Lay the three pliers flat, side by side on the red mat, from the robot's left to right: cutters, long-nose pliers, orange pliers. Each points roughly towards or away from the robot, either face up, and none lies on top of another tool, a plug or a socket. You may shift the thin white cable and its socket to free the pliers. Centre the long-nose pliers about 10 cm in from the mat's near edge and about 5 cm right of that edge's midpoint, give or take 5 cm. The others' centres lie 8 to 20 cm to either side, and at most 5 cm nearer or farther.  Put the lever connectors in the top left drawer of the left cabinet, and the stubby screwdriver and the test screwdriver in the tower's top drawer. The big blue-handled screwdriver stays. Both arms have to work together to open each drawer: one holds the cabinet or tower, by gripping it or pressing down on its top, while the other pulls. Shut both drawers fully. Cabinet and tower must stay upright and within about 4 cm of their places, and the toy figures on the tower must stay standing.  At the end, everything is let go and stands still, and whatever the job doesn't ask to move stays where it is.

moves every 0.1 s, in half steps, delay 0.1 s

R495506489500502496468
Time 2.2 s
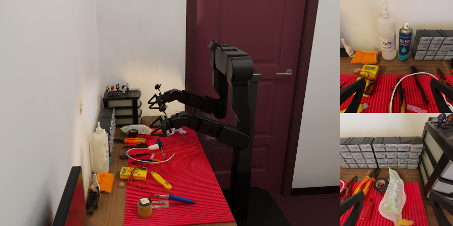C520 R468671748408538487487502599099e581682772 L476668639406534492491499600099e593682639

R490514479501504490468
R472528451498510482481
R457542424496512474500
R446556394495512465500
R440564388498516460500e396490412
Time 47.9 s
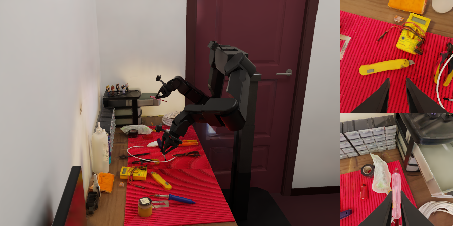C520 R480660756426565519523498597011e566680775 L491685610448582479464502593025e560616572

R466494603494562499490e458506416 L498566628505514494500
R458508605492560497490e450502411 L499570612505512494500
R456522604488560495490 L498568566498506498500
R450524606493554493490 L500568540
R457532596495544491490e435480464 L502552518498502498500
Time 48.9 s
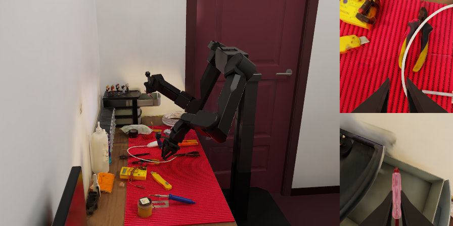C520 R464667799463572559585500552011e543676757 L491706636450585485472500596025e547637587

R502542496488500495490e503502468 L497502508
R503532488488500495490 L499504506
R499516490494500497490
R501510494
R501508492
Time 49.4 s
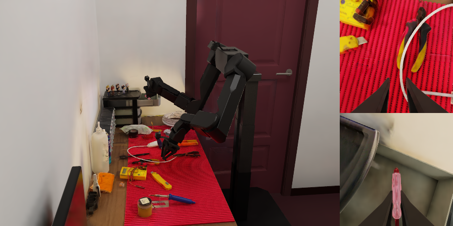C520 R464674800467576556585499552011e544676754 L491706636449585485472500596025e547637588

R501506494
R501506492496500500515
R501506494496500500515
R501494494500498502513
R500478496504496504500
R503452488509488507500
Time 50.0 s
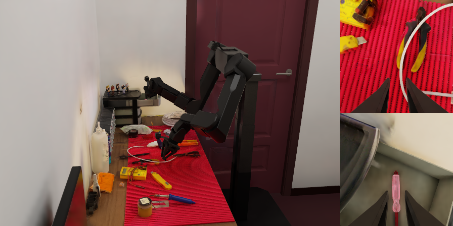C520 R464674799466576555585500553024e544677753 L491706637449585485472500596025e546637588

R510430483513480511500
R520430460515472515500e537514493
R535446443513466513500e555520489
R546472414507460509500
R550484396505456507500
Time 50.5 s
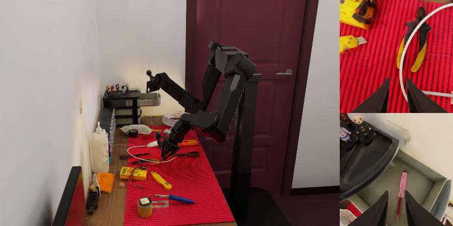C520 R466661790448568551570501571025e551679752 L491706637449585485472500596025e546637588

R551498388504456504500
R551506386502458504500
R537520387500460500500
R528532392500462496500e555508517
R508550398499464490519e532504527
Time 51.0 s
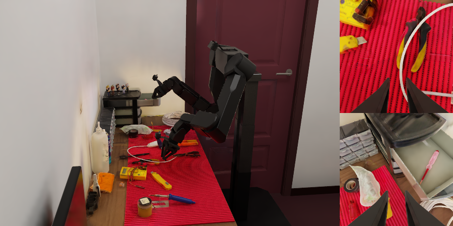C520 R475664762431567528539501592025e568683749 L491706637449585485472500596025e546637588

R496564409503466488519
R484582414501472484510
R485598408500472478500
R483602406498474476500e478498518
R481598406498474478500e466496523
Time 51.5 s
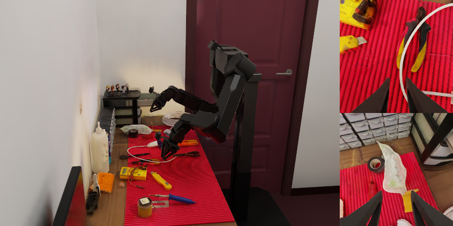C520 R472680739433574509515501599043e570683750 L491706637449585485472500596025e546637588

R477592428505474484500
R479588444503482486500
R492586461501486486500
R497576470501490490500e479496528
R500550484503496494500e481496534
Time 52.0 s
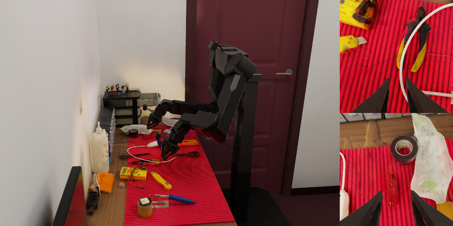C520 R467701722442581497499503600043e565683752 L491706637449585485472500596025e546637588

R500532502508494497500
R499514508
R501508508
R499504508
R499504508
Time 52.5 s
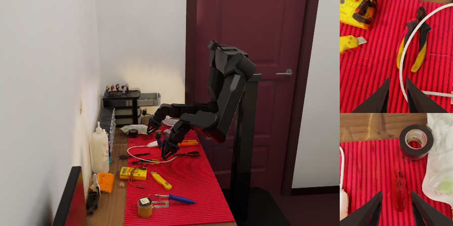C520 R467706720443582496496502600043e563682755 L491706637449585485472500596025e546637588

R499504508
R499502508
R499502506
R500500504
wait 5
R500504500500500502496 L500504502
R500508500 L500508504
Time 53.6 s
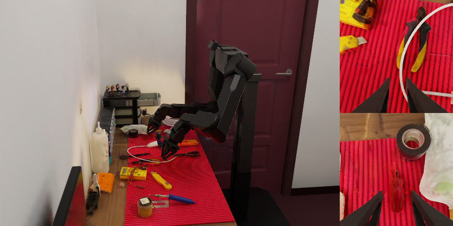C520 R467706721443582497496501600042e563682756 L491706637449585485472500596025e546638588

R506524503 L498520504
R508536503e496498522 L499530506
R510542503e494498526 L506538503
R508542505506496497500 L506538501
R508530497 L504528496
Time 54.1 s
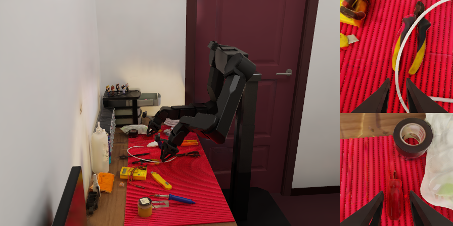C520 R467711722442581497497501600039e562682759 L490711638448585486473500596025e546640590

R509520493 L503518494
R507512493 L502508498
R507508493e497500506 L502504500
R507506493 L504502500
R504504498
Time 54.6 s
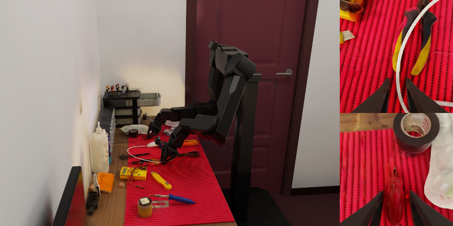C520 R467714721443582497497501600039e562682760 L490714638449585485473501596025e547641591

hold
hold
hold
hold
hold
R502502498500500500461 L500500500500500500475
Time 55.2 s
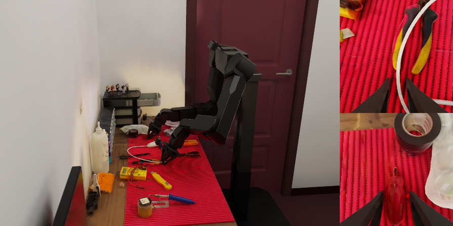C520 R467714721443582497496501600039e562682760 L491714638449585485473501596025e547642591

R500502498500500500461 L500500500500500500475
R500502500500500500475 L500500500500500500489
R502502500500500500475
R502500500500500500475
hold
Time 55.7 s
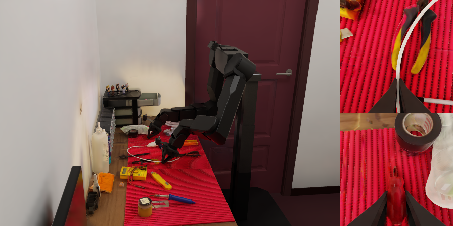C520 R467714721443582497496501600025e562682760 L491714638449585486473500596003e547642591

R502486500 L498492500
R504474500 L498482500
R511440507 L496460504
R513404513499500508490 L493442513
R517376528499502516490 L481434530501508506497
R531372535497502516490e514498542 L476438538501510506497
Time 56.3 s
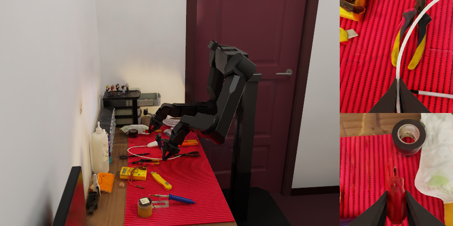C520 R470703723444583498497500600025e562682763 L491709640450585485472501596003e545641591

R536372550496504520490e520498546 L478460560500514504497
R534372561500506524490 L474474580499518506497
R533382571498516522490 L473490594501520506497
R528390585498524522490 L474500584501518506497
R515404600500534520490 L476516558498514504497
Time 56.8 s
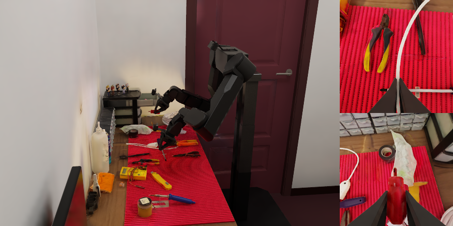C520 R478676737434575503504499600025e565681771 L486702655446583491483500599003e535639598

R508416609500544518490e510506479 L478528540496508504497
R495436616500550516490e502508454 L482536518496504502497
R491450614495556514490 L489540511
R481468615495558508490 L496536498
R470480624497558506490e451498445 L504532496
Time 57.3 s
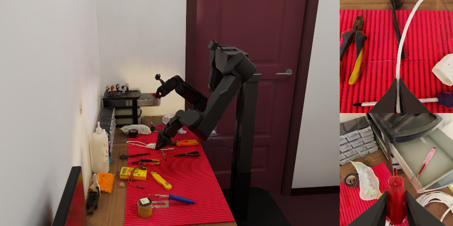C520 R479660767433566535546499589025e565681768 L482708664443582494489500599003e531643605

R467506619494556499490e448496435 L504516498498502500519
R474522610488556497490 L500506498498502500519
R475528596491544493490 L500492498498502500515
R478536582491536491490e449486469 L500480496
R487544557491524491490e468492461 L493456485
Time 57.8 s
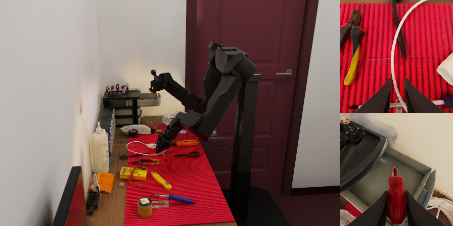C520 R472661795455567559580501560025e553679760 L482711664444582494489500599021e531643605

R492558523481514492490 L486430479500504500500
R496560498483504490490 L467426443500506498540
R502558498487502491490 L463442420500508496540
R503540494490502495490e501500470 L463480398497504494536
R505530494492502495490e499500468 L465506400497504492517
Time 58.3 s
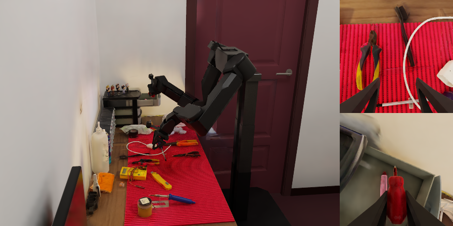C520 R470672802465574557585500553025e549678757 L477699655446584499495498600060e530631597

R503520488490502497490 L472532417495500493507
R501508494 L478540432492496495500
R501506494 L490536459494498495500
R501506494 L496528476
R501506494496500500517 L499514486
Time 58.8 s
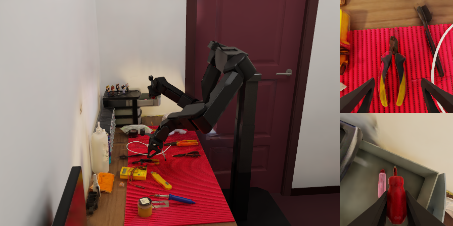C520 R470674802466576555585500552025e549678754 L472704642449586499498500600071e533625591

R501506494496500500517 L505510490
R503492494500498502515e500500480 L507508493
R506480499504496502500e501500484 L507508493
R518458498509490511500 L507508493
R526434498516480518500 L507508495
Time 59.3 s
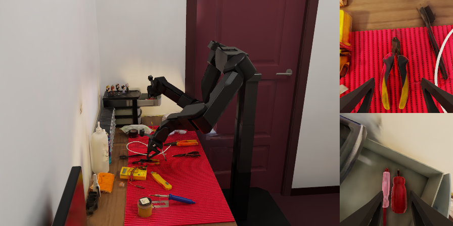C520 R470673801464576554583500555040e551679752 L471705641449586498497500600071e533626591

R557440493520468522500 L505506494
R575448491524458526500 L502504496
R603464496527454529500 L502502496
R609476490527448529500
R603496494524446526500
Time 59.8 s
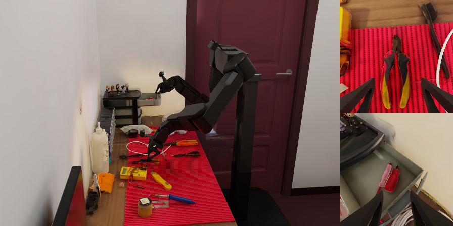C520 R484665796431557544557507582040e578682762 L472705641450586498497501600071e533626591

R589506498522446526500
R563520516520448524540
R539536518514448519540e617408619
R505552529513458511540
R483558527507462507520
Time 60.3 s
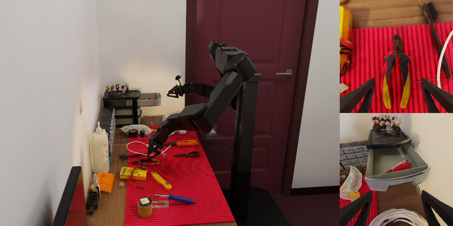C520 R498667794405529507508503600080e619668785 L472705640450586498497501600071e533626591

R454542516501474506508
R438532514504486500500
R418510496500492504500
R411504486
R419502486
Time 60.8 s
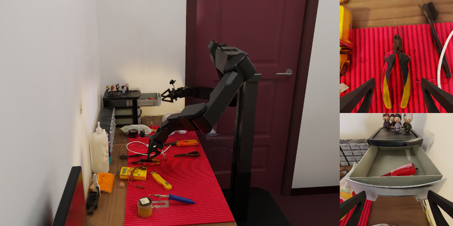C520 R485674798403524492492502600093e610666799 L472705640450586498497501600071e533626591

R427504487
R449504489
R467504493
R484504495
R492502495
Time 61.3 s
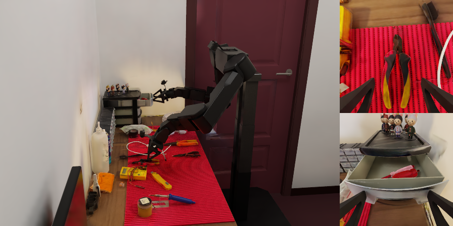C520 R472674796403523492492502600093e597670799 L472705640450586498497501600071e533626591

R497500494
R497498494
R497498494
R497498494
R496496496
R498496496
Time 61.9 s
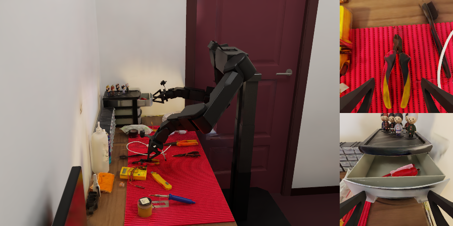C520 R472675796403524492492502600093e596670800 L472705640450586498497501600071e533626591

R498496496
R498496496
R498498496
R498498498
R500498498
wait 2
R492502499 L500506500
R484502499 L500510498
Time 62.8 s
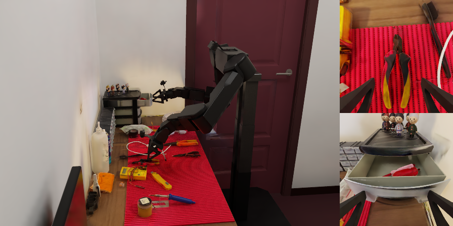C520 R472675796403524492492501600094e595670800 L472705640450586498497501600071e533626591

R462498496 L504522496500502498500
R448500495 L505532492500504500500
R438500494 L503536488
R436504494 L503536488498502498500
R446508495 L499524492
